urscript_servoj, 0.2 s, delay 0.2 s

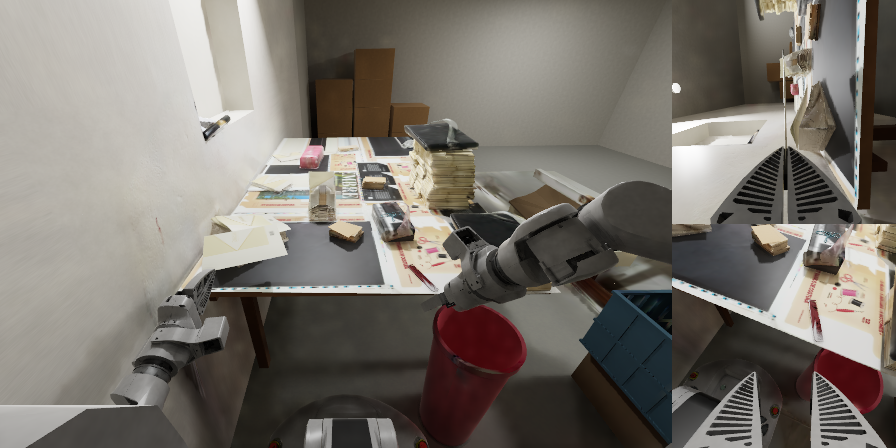R joints -65 -77 -24 -139 122 -53 -60, 210 -208 100, 52 11 -85, 35 -93 9, 69. L joints 124 25 -5 -120 66 10 10, 271 341 136, 100 3 0, 0 1 -100, 1. Base. Camera -235 26 576, 86 1 -51, 0 -100 -1
servoj([-1.1316, -1.3427, -0.4247, -2.4259, 2.1359, -0.9269, -1.0471]) # right
rq_move(109) # right
servoj([2.1646, 0.4288, -0.0950, -2.0965, 1.1604, 0.1671, 0.1720]) # left
rq_move(252) # left
set_base([0.000, 0.000, 0.0000])

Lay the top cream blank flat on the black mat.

servoj([-0.4464, -1.0643, -1.0392, -2.0283, 2.2586, -1.2176, -1.0855]) # right
rq_move(111) # right
servoj([2.1782, 0.4385, -0.0837, -1.9327, 1.1333, 0.0762, 0.3411]) # left
rq_move(255) # left
set_base([0.000, 0.000, 0.0002])
